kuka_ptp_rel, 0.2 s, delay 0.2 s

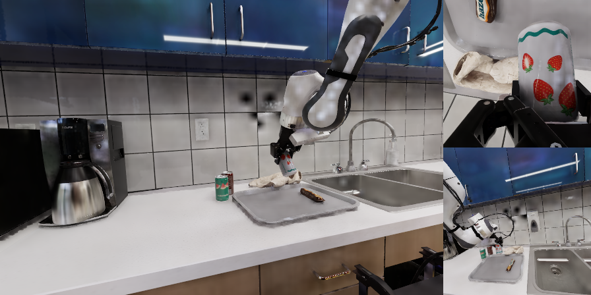R joints -4 5 1 -140 -46 174 32, 595 12 165, 51 -10 -85, -7 98 -16, 58. Camera -58 426 282, 97 -23 -7, -23 -97 -4

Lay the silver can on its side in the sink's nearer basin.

PTP_REL {A1 -1.80, A2 0.38, A3 -0.06, A4 1.16, A5 8.07, A6 -2.97, A7 -11.82}
GRIP(18.2)
